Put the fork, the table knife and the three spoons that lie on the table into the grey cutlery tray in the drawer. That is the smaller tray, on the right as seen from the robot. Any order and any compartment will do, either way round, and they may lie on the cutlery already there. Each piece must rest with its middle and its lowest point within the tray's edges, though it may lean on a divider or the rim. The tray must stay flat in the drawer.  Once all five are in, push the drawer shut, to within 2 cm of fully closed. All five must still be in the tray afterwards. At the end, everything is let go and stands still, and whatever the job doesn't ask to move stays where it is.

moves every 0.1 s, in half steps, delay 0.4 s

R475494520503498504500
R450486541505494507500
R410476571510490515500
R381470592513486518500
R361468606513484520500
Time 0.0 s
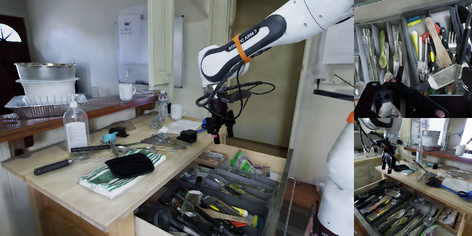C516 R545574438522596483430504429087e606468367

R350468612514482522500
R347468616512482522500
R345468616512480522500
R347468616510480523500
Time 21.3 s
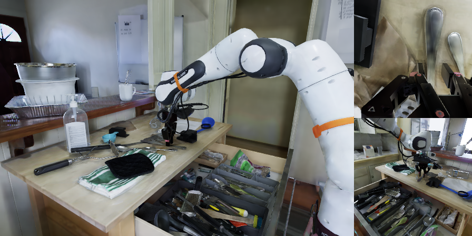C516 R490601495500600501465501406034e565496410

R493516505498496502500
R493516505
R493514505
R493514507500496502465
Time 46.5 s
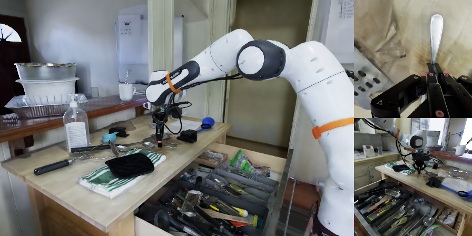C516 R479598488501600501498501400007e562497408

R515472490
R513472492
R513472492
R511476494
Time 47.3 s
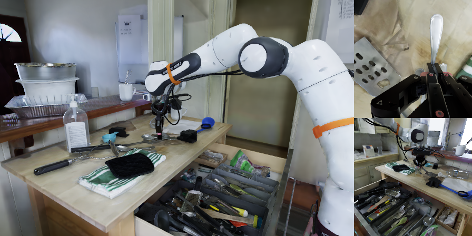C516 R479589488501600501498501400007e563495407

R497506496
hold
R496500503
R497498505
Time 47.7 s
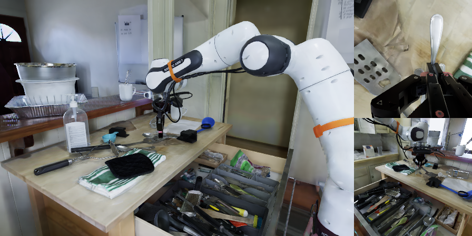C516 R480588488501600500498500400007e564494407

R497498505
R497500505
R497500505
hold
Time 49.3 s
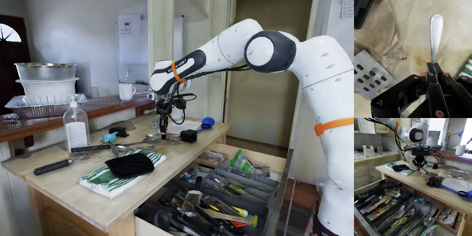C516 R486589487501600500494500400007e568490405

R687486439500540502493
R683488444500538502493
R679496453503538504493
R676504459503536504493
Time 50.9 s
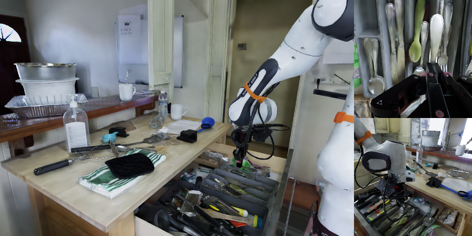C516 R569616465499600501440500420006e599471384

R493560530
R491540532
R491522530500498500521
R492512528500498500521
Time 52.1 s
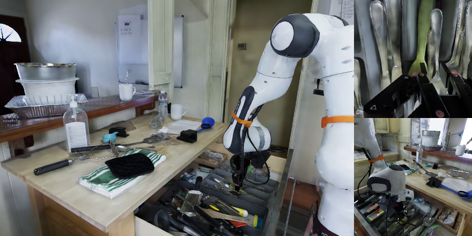C516 R571640466501600501440501420027e587481404

R499498496
R499496496
R499494496
R499494496
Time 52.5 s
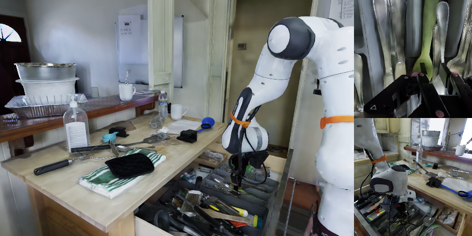C516 R570642468501600501440501420027e586482406

R499494496
R499494496
R500494498
R500494498
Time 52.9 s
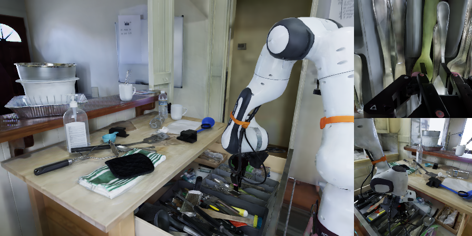C516 R570642468501600500440501420027e586483406

R500494498
R500494498
R502496498
hold
R503500495
R503502495
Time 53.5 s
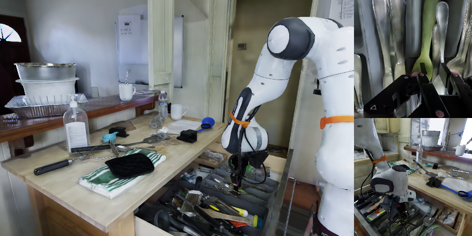C516 R570641468501600500440500420027e586482406

R503502495
hold
hold
hold
hold
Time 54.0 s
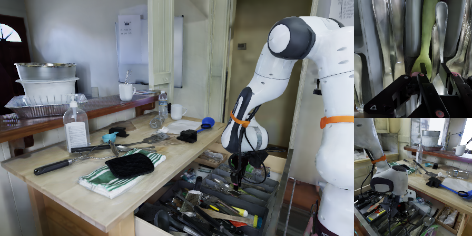C516 R570641468501600500440500420027e586482406

hold
R500474502
R500448502
R486402500500496500500
R471366495500492500500
R437348486500486500500
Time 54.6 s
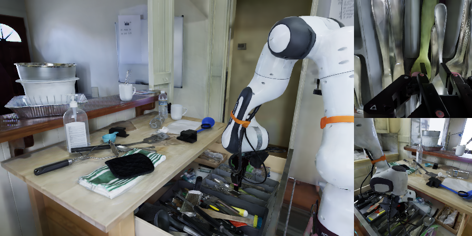C516 R570641467501600500440500420027e587481405

R409344478502482500500
R388352474502478500500
R378360475502476500500
R372372482502476498500
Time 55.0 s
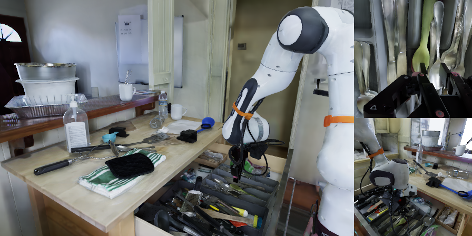C516 R568630469500600500443500418027e590477397

R369378489503474495500
R359398503503474495500
R348414515503472495500
R337442531503472495500
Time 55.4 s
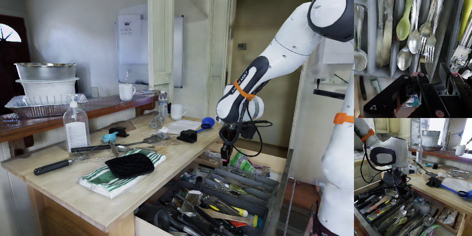C516 R551607465497600501455500411027e597471382

R329468544503472493500
R321498558501472494500
R315518569501470494500
R312530575499470494500
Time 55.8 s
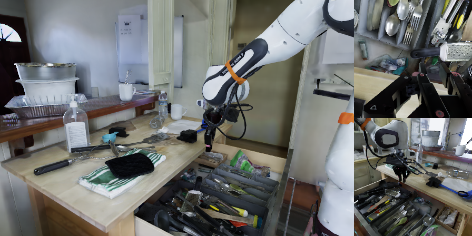C516 R531590462496600502469501405027e597470378

R308534576499470494500
R311534573499472494500
R313532573499472494500
R334540565499478494500
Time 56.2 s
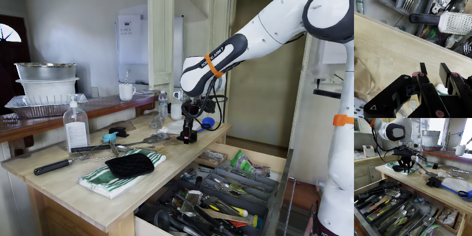C516 R506584466495600504483503401027e587473384

R354550562501482496500
R389558553501490494500
R414560544501494494500
R445550535501498494500
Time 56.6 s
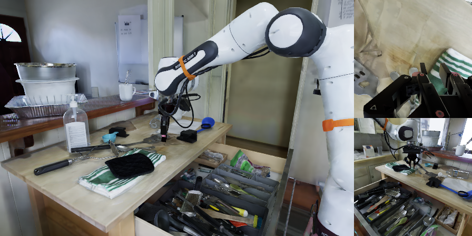C516 R482585473494600503498503400027e572483396

R464536528
R479526520
R486520514
R492520511
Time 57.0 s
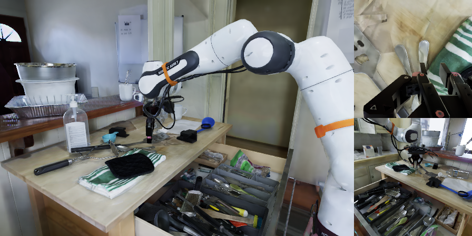C516 R466591479494600503504503400027e561494403

R493522509
R493522509
R493518507
R495508505
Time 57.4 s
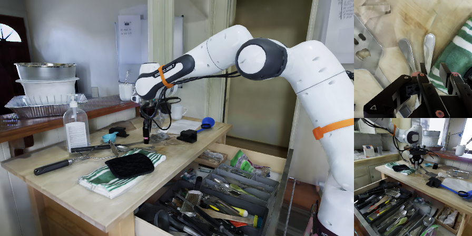C516 R464591480494600503504503400027e559497405

hold
R500494498
R502494498
R503496495
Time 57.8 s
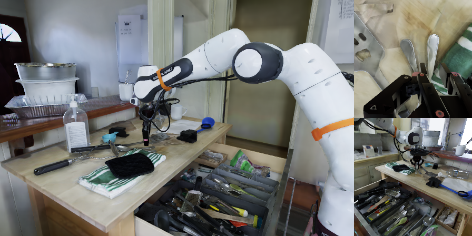C516 R463594481496600503505503400027e557499406

R504498497
R506498497
R506498497
R506498497
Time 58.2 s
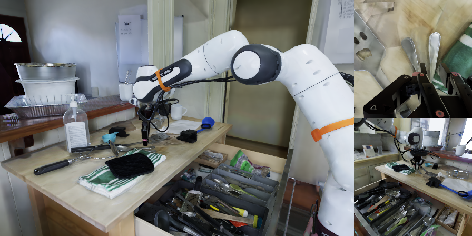C516 R463594482496600503504504400027e557500406

R506498497
R506498497
R510518496498496498500
R515538495497494494500
R517548495495494495500
R513552496495496495500
R508546499495496497500
R503538504
R501528506
R499522506
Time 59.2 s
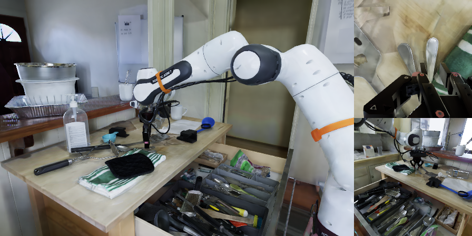C516 R465598480499600502504502400027e557500406

R499522506
R499524506
R499524506
R497524505
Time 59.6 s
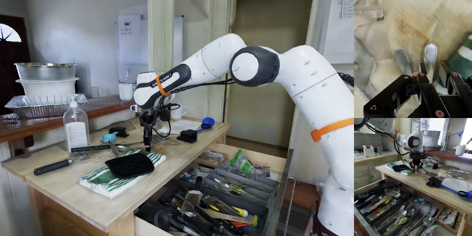C516 R466601479500600501504501400027e556501407

R497524505
R497524505
R497524505498496500472
R497524505498496500472
R497522505498496500475
R495518505498496502483
R495518505498498502484
R495518505498498502484
R495518505
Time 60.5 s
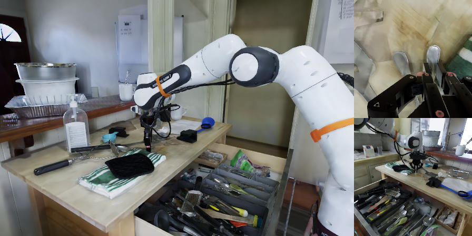C516 R466602479501600500505500400016e556502407

R495518505
R495518505
R495518505
R495510505
R495504505
R495482505
R495462505
R495428505
R495394505
R496402503
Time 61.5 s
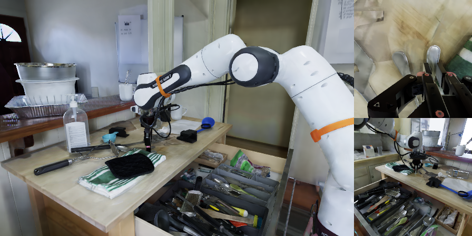C516 R466602479501600500505500400016e556502407

R498422498
R501450496
R501470496
R501478496
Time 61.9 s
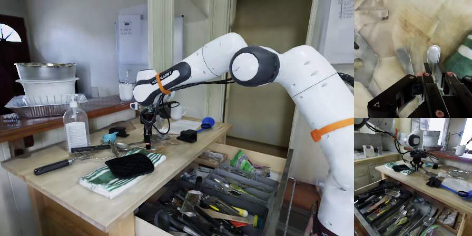C516 R466595480501600501506501400016e556501407

R500478498
R500480498
R500486498
R499494496
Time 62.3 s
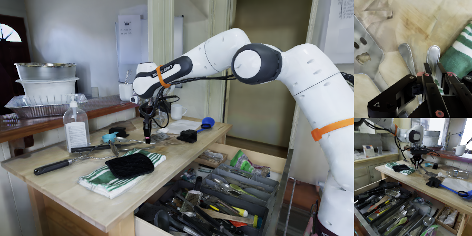C516 R466591480501600500506500400016e557500406

R499500496
R499504496
R500504498
R500504498
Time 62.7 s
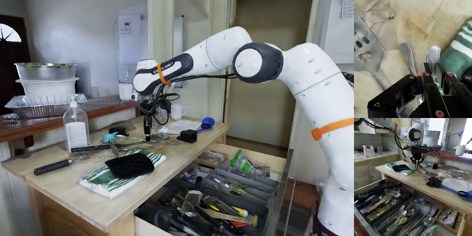C516 R466588480500600500506500400016e558499406

R500504500
R500504500
R500504500
R500504500
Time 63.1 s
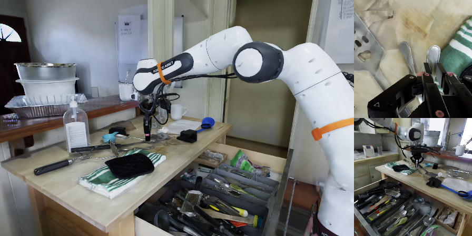C516 R466588480500600499506499400016e558499406

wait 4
R527500494502506500490
R554498483502512500490
R602492469502522500490
R643482456502532502490
R675474443502538502490
R694470434504542501490
R703472430504542501490
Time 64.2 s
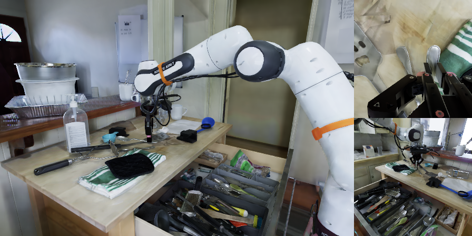C516 R470590479501600499504499400016e561495404

R703478430505540503490
R702482437505540503490
R700486445505538505490
R695488454505536505490
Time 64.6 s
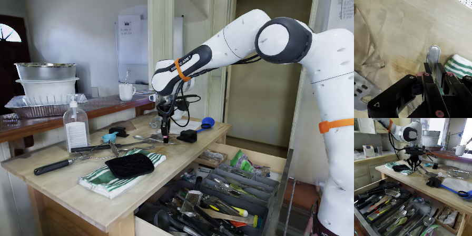C516 R490588475502600498489498401016e572484398

R692488463507536505490
R689492467507534505490
R688496473509534505490
R685512476509532503490
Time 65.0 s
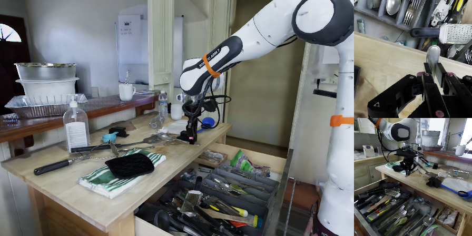C516 R520587468503600497471498404016e589473386

R681526479510530500490
R665558481510528500490
R649586484510524500490
R611622486508518501490
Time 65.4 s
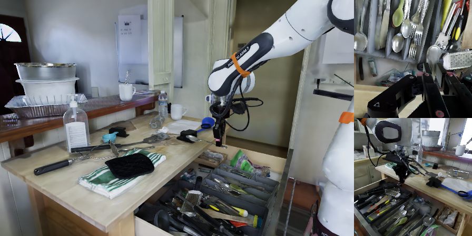C516 R548587464501600496456497410016e602469375

R580648491508510499490
R546664499506504499490
R525674506
R512664514
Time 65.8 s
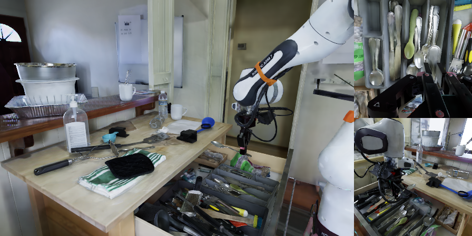C516 R575599460499600497442497419016e609468371

R507652521
R502622524503498495490
R496598527503496495490
R495564529503496495490
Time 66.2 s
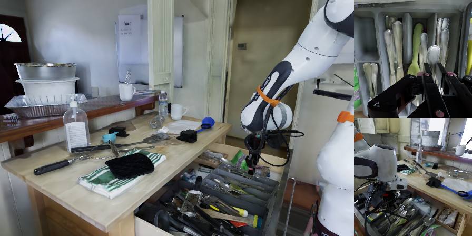C516 R581619457498600499440498420016e604470380

R495540531
R497520531506498499516
R495508529506498501516
R496502525504498501516
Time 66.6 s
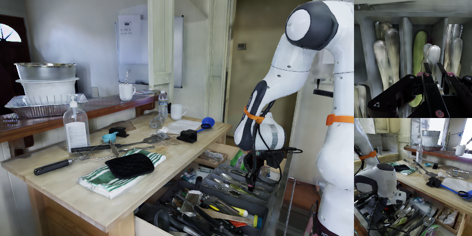C516 R582638456500600498440498420016e592476397

R496500523504500501515
R495500521504500501506
R493502519
R495502517
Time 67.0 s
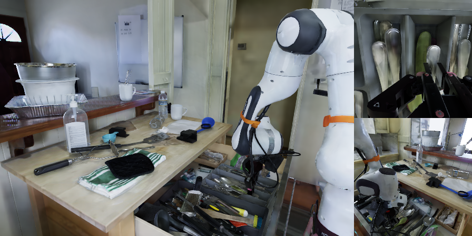C516 R582641457501600498440499420021e590478401

R498504512
R499504506
hold
hold
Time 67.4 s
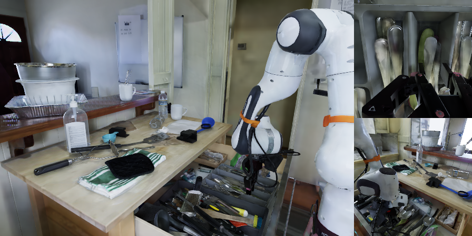C516 R581640458500600499440499420032e590479402

hold
hold
hold
hold
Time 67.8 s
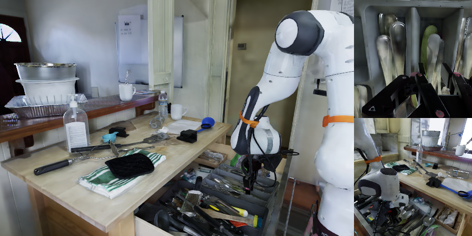C516 R581641459500600500440500420032e590479402

hold
R500474500
R500448500
R486404500500496500500
R468366493500492500500
R429348487500484502500
R400346482502478502500
R377358480502472502500
R369370481502468500500
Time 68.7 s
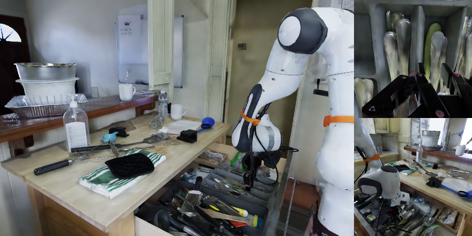C516 R581636462501600501442501418032e592477398

R368380485502466498500
R369386491503466495500
R370394497503466495500
R369400503505466495500
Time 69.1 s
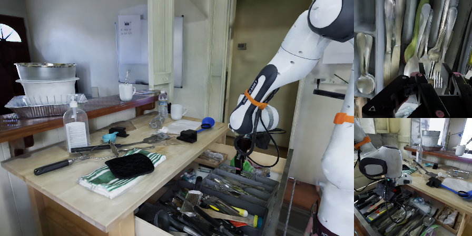C516 R566616462499600504453503412032e600471383

R362416512505464493500
R358430521505462493500
R352456534503460493500
R347480545503460493500
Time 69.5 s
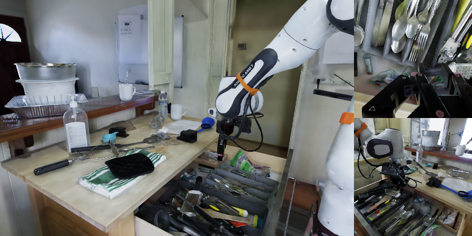C516 R541598462496600507472505404032e601469377

R343500554501460494500
R337512559501462494500
R334516562501462494500
R332516562501462496500
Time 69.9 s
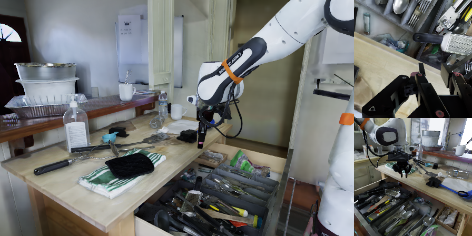C516 R518587465493599511492510401032e594471379

R330514562501462496500
R328512563501462496500
R334512562501464496500
R337514559500466498500
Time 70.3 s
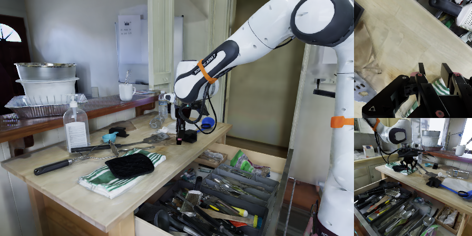C516 R498587471491599512509513401032e582475387

R359524553499474496500
R378532548499480496500
R407536539499488496500
R428538532499492496500
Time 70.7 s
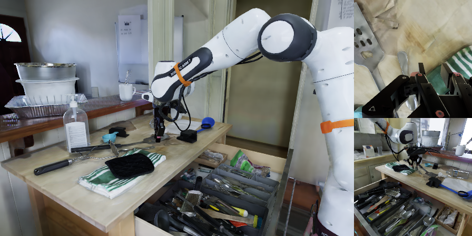C516 R473588479487598512528515405032e568486397

R457526521499496494500
R476514512499498494500
R489502506501498494500
R496496501501500494500
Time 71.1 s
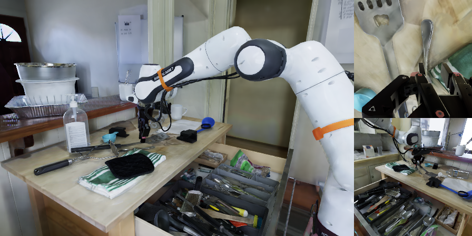C516 R455592485485598511538516409032e557499405

R502496498499500494500
R503498495499500494500
R504500497
R504502499
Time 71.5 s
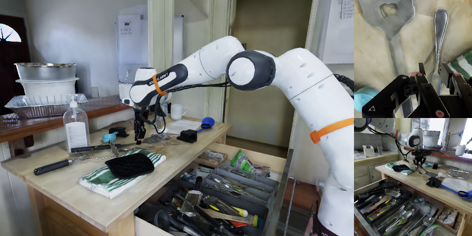C516 R452594487484598510538516409032e554504408

R505504503
R505502503
R505502503
R503500504
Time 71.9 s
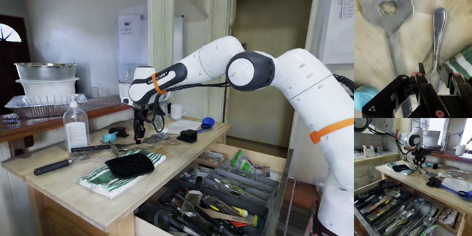C516 R452594486486599509539514409032e554505407

hold
hold
hold
hold
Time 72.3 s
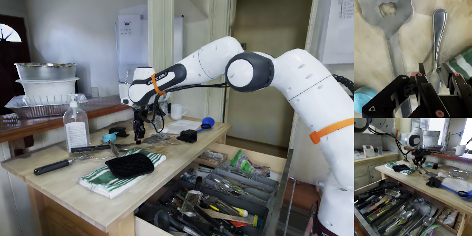C516 R452594486487599510539514409032e553505407

R506518501499500496500
R511538502499498494500
R512548500497498494500
R510550498
R506538499497500496500
R504526499
R502514502
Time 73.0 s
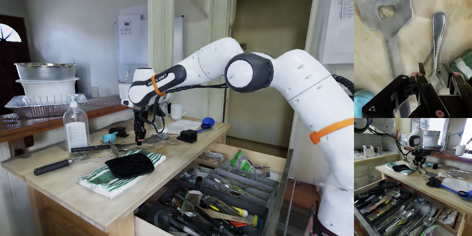C516 R453596487488599509540513409032e553506408

R500510500
R500510500
R500510500
R500510500
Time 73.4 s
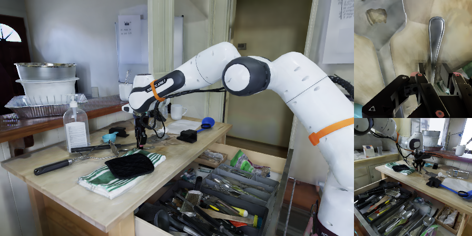C516 R454602486491599508540511409032e552508409

R500512500
R500512500
R500512500
R500512500500500500468
R500512500500500500468
R500512500500500500471
R502506500500500500480
R502500500500500500490
R502500500500500500492
